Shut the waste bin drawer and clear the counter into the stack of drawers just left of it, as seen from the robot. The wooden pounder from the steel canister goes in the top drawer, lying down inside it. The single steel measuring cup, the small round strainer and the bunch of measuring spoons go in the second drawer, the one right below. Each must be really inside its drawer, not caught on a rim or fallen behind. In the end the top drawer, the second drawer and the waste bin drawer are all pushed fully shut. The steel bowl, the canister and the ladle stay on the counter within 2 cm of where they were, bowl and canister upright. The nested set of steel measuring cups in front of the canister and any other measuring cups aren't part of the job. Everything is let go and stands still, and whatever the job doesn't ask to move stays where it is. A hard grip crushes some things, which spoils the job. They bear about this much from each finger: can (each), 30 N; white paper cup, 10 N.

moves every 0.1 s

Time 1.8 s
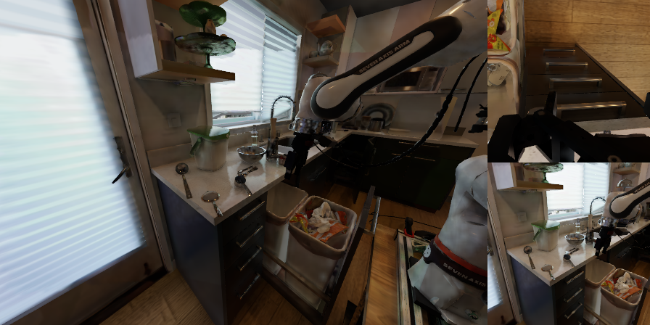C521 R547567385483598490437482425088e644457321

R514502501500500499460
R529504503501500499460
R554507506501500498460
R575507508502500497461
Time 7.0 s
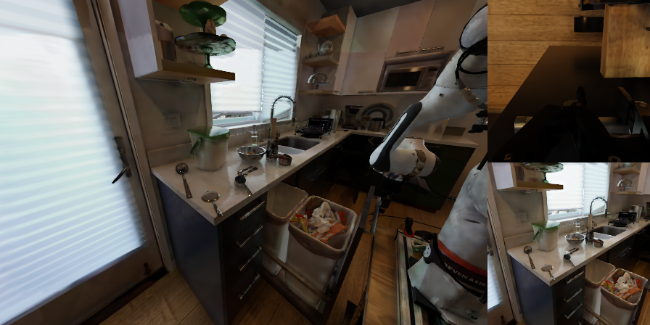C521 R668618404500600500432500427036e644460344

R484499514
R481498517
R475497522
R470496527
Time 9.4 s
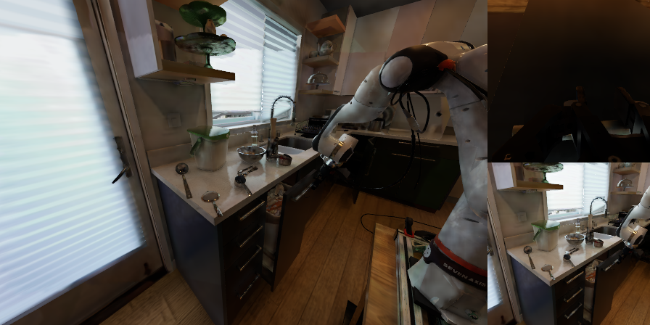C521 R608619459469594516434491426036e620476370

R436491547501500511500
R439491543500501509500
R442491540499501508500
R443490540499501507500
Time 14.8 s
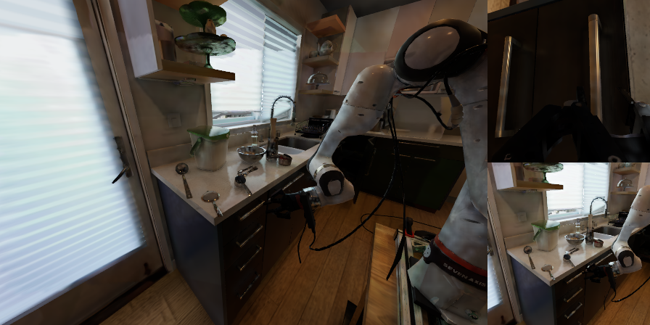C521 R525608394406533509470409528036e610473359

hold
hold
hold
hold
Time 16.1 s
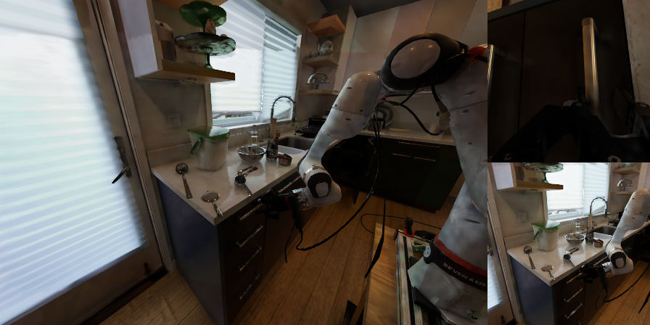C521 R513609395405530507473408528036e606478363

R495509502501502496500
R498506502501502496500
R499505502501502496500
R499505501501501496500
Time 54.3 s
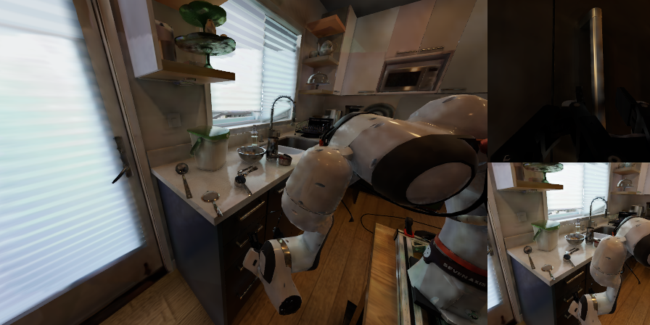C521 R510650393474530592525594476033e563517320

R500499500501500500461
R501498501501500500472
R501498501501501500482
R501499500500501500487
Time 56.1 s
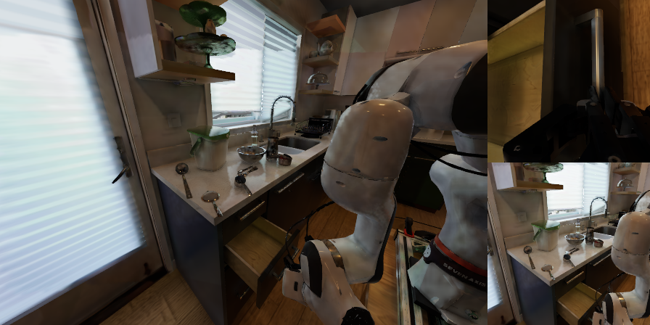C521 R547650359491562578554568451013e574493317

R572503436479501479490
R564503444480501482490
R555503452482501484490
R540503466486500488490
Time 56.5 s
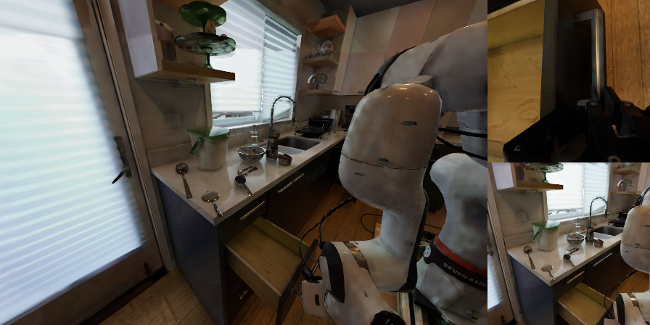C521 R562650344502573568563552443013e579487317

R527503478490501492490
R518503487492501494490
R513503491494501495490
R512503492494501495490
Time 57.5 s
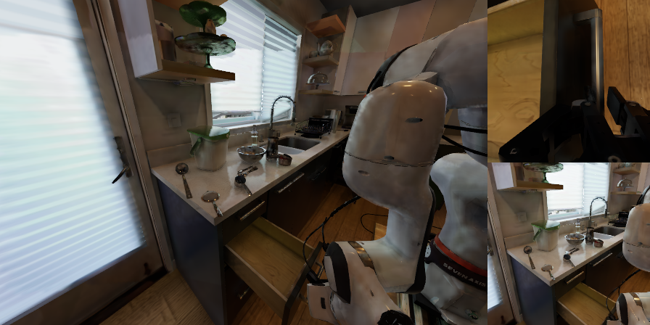C521 R566650341504575565565548441026e580485317

R496472492500500500510
R490452490500502501500
R486435490499504502500
R475425503497511506500
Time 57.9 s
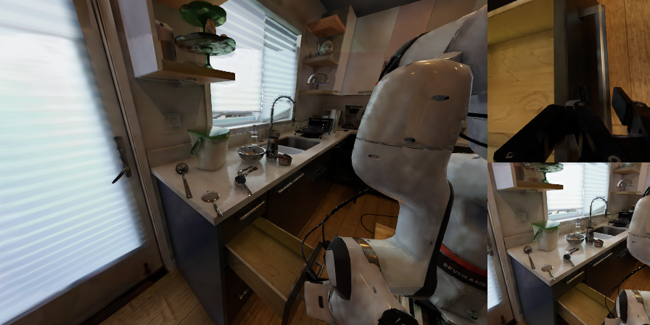C521 R563644338505576565563548439032e584481317

R466423515494518510500
R458423527491524513500
R453425533489529515500
R448427534487530517500
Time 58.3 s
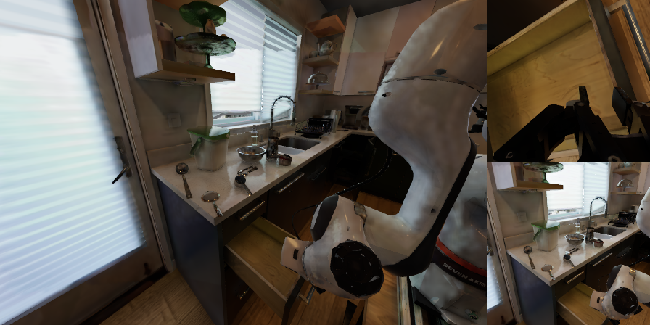C521 R550624342509580559541551424032e600469321

R444430531486531518500
R442433529486531519500
R440435528486531519500
R439438528486531518500
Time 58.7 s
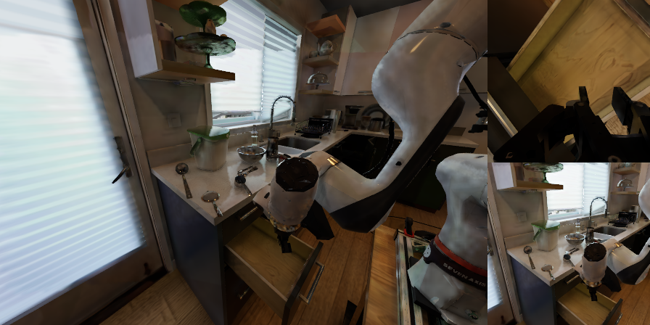C521 R530602353510590543497543410032e611463325

R438440529487531517500
R438445529487532514500
R437449529487533512500
R435456527487534511500
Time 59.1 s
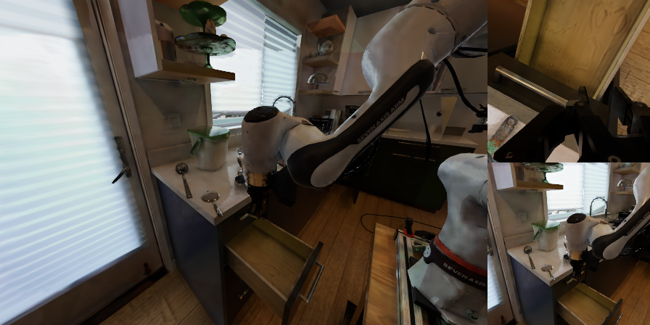C521 R512585361505596528460528413032e611463328

R431464527487535510500
R428472526486537508500
R425478525486538507500
R425483524485537505500
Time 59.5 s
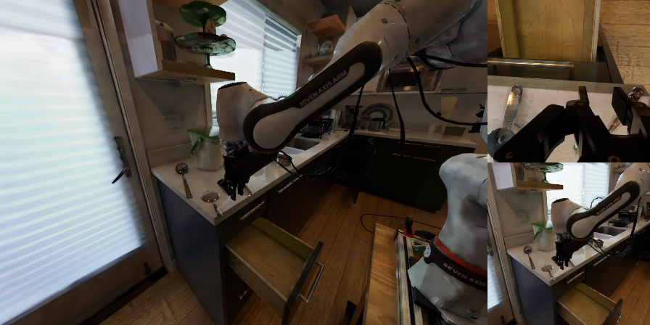C521 R493574369502599514429511431032e602468332

R425487523486536504500
R437491519488529503500
R447494515490524502500
R465497509493515501500
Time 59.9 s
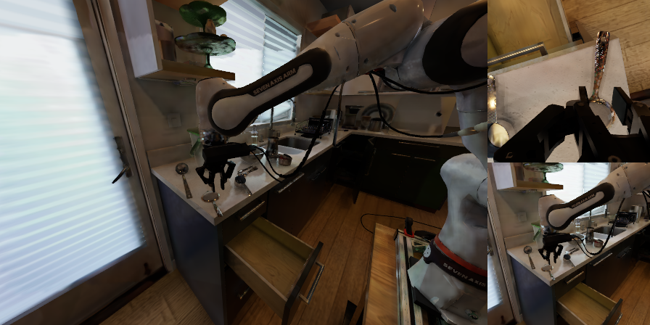C521 R477572374500600504411502454032e590478337

R479497504495508500500
R489496501496504500500
R494495500497502500500
R497494500497502500500
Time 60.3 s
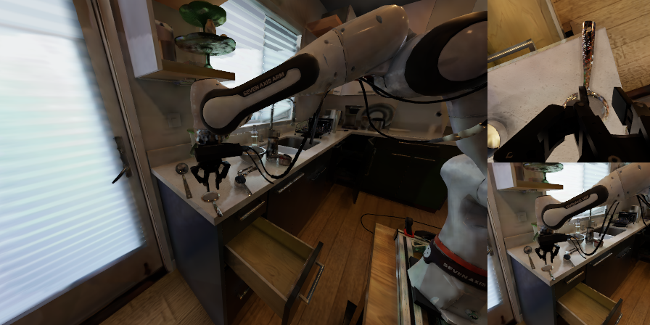C521 R473572375500600502410501457032e586481339

R499495500497501499500
R499496500
hold
hold
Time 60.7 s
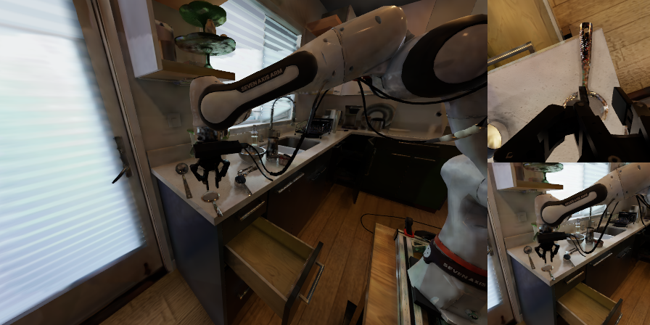C521 R473571375500600500409500459032e586482339

hold
hold
hold
hold
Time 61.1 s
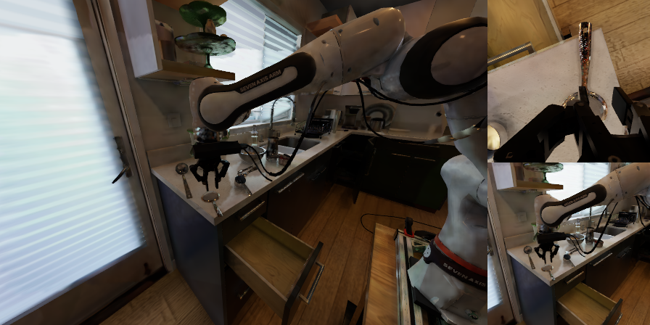C521 R472571375501600499409500459032e585482339

hold
hold
R503513501500500500540
R504526502500500500540
R504539502500500500537
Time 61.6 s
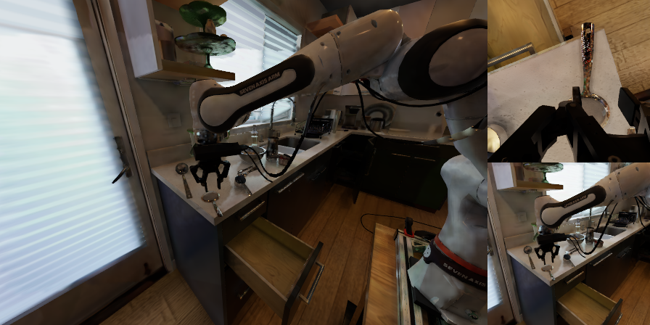C521 R473574375502600499409501459049e584483339

R503547501501500501528
R501546501501500502518
R500541500501500503509
R500533500501500503500
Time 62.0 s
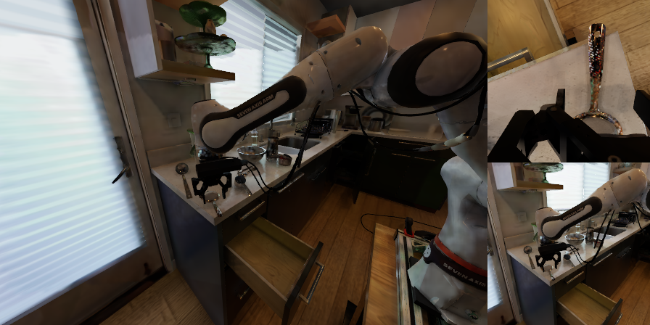C521 R474587375503600499409502459072e582486340

R500526500501500503500
R500516500501500503500
R499509500501500503500
R499504500501500503500
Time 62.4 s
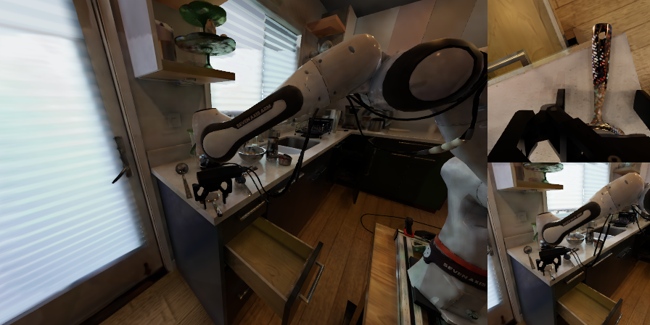C521 R474592376503600499409502459072e581488341

R499502500501500503500
R500502499
R500502499
R501502499
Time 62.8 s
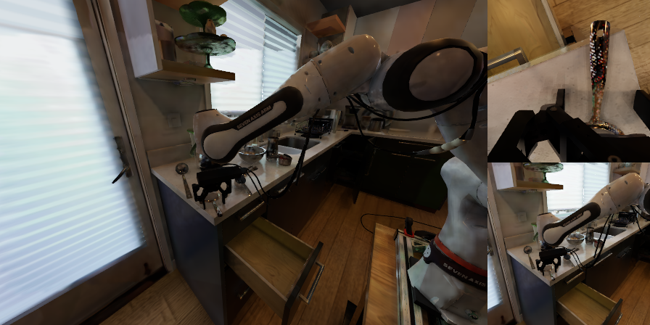C521 R473593376501600500409501459072e581488341

R503500498
R503498498
R503498498
R502498498
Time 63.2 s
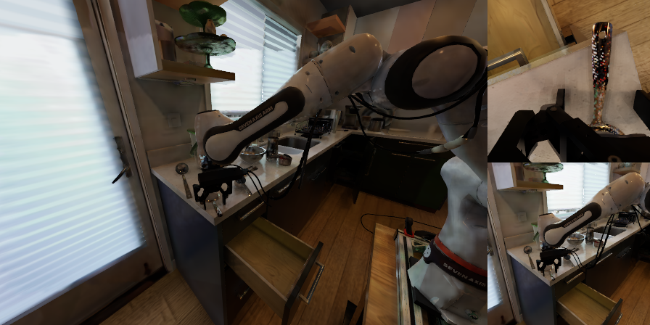C521 R473593376500600500409500459072e581487340

R501498499
hold
hold
hold
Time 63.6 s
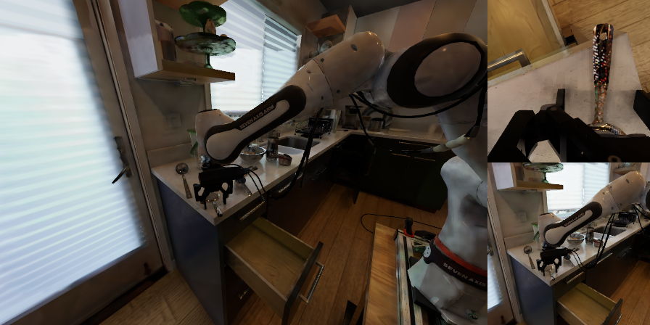C521 R474592376500600500409500459072e582486340

hold
hold
R499501500500500500460
R499500500500500500460
R499500500500500500460
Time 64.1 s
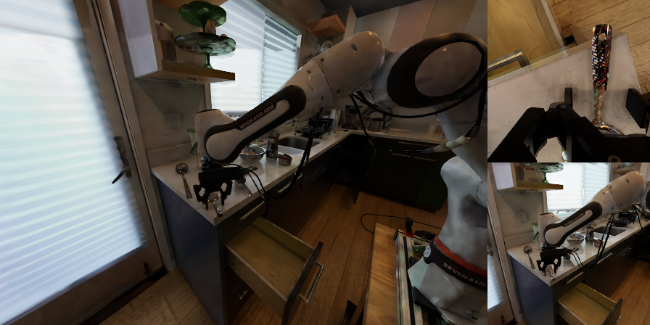C521 R474592375500600500409500459059e582486340

R500500500500500500460
R500502500500500499460
R501503500500500499461
R501504500500500499471
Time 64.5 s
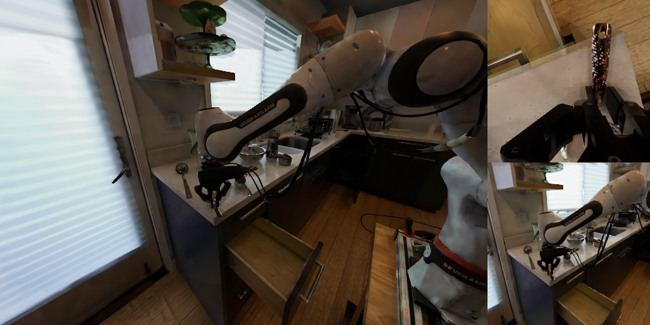C521 R473591376499600500409499459018e582486340

R501504500500500499481
R501504499500500499483
R501504499500500499483
R503493498500500499483
R504482497
R505473495
R507464495
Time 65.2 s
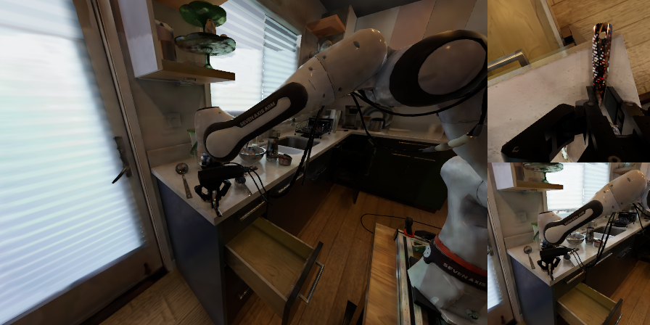C521 R474590375500600500409500458017e583485340

R506466497
R505472499
R505480500
R504487500
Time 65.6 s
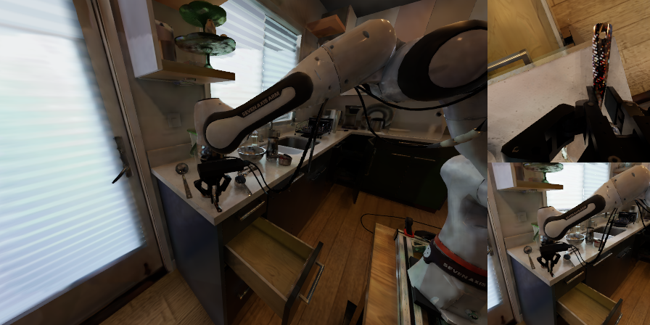C521 R474585374500600500409500458017e584483339

R504489501
R504489501
R503489501
R502491501
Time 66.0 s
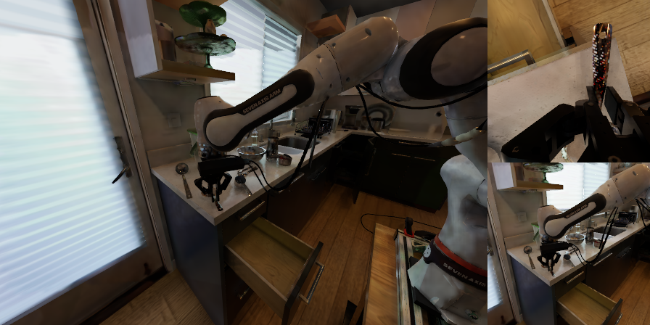C521 R475583374500600500409500458017e585483339

R501494501
R501498501
R500501500
R500503500
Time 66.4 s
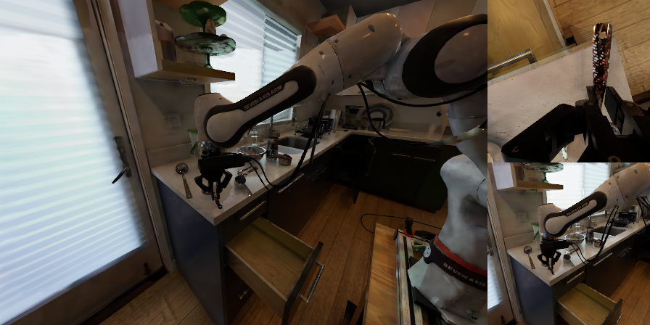C521 R475581374500600500409500458017e586482339

R500503500
R500503500
R499502500
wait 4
R498501501
R498501501
R499501501
R499501501
R499501501
R499501501
R506491497
R513481493
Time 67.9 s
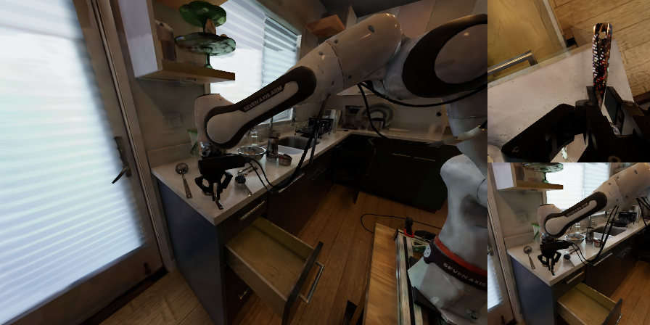C521 R475581374500600500409500459017e586481338

R531479488500503500490
R550480483500505500490
R573486478500508500490
R590491476500510501490
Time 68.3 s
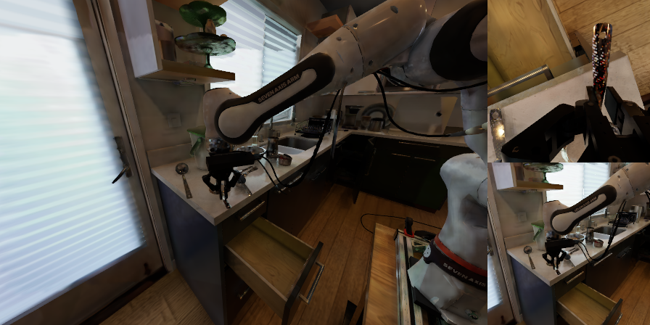C521 R486578370501600499407501464017e594474336

R599498474501511501490
R603502473501511501490
R596512475501511502490
R587520477501510502490
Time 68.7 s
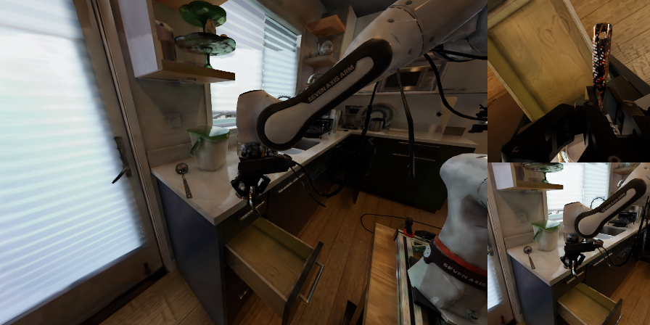C521 R511581364502600500403502475017e611463331

R573533483501509502490
R561543487501508502490
R545557492501507502490
R533567497500507502490
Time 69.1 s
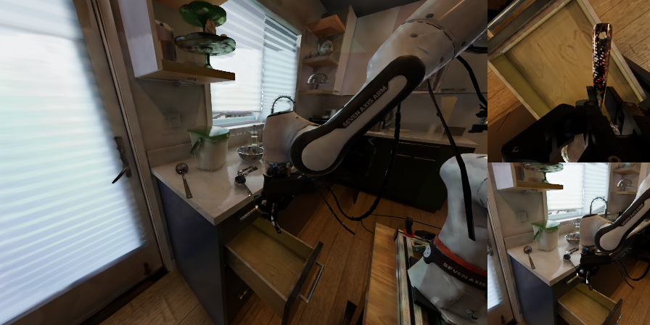C521 R528595360501600500402501483017e618461330

R521577501500506502490
R512586505500506501490
R504592508500506501490
R500595510500506501490
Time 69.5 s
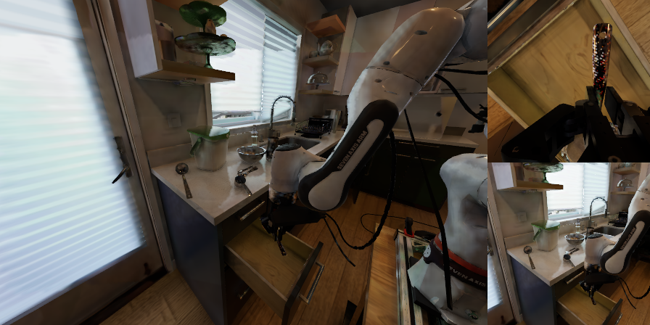C521 R533619360500600501401500487017e605467333

R492589515499505501490
R484582520499504500490
R471573527499503501490
R463568531
